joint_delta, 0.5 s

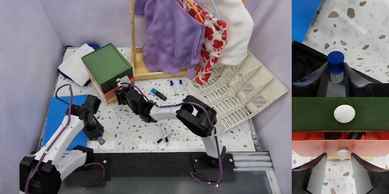R joints 59 119 68 37 24 6, 344 152 119, 80 56 -22, 57 -82 -1, 48. L joints -16 57 38 -68 -5 -54, 113 255 82, 8 7 -99, 61 -80 -1, 26. Camera -157 31 973, 48 -1 -88, -1 -100 1

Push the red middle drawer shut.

R484517543474485484499 L500500500500500500474
